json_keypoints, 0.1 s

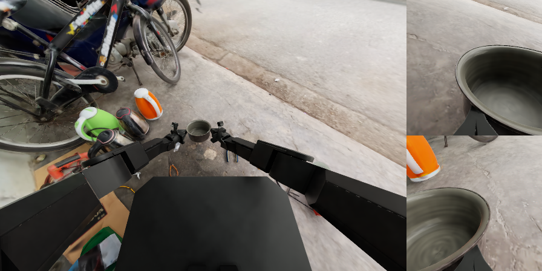R 622 -19 112, 75 57 -33, 53 -82 -21, 0. L 615 141 108, 74 -59 -34, -54 -81 22, 0. Base. Camera 217 24 752, 49 1 -87, 0 -100 -1
{"right": {"points": [531.7, -87.3, 152.0, 616.4, -10.7, 113.9, 627.0, -27.1, 109.7]}, "left": {"points": [526.7, 211.1, 148.4, 609.5, 132.6, 109.8, 620.4, 148.8, 105.4]}, "base": [0.0, 0.0, 0.000]}

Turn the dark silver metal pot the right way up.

{"right": {"points": [520.6, -90.0, 154.9, 597.5, -9.9, 108.3, 608.1, -25.9, 102.6]}, "left": {"points": [516.7, 215.6, 151.6, 592.5, 134.3, 105.3, 603.2, 150.1, 99.3]}}
